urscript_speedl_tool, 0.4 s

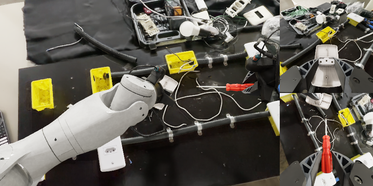R 319 688 359, -28 95 11, 21 -5 98, 26. L 64 746 384, 33 79 52, 85 -1 -53, 46. Camera 860, 0 90 44, 100 0 0

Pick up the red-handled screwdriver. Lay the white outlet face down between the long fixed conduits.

speedl(in_tool([0.066, -0.042, 0.040, 0.04, -0.12, -0.10]), a=5) # right
rq_move(255) # right
speedl(in_tool([-0.023, 0.113, 0.102, -0.25, 0.00, 0.33]), a=5) # left
rq_move(255) # left
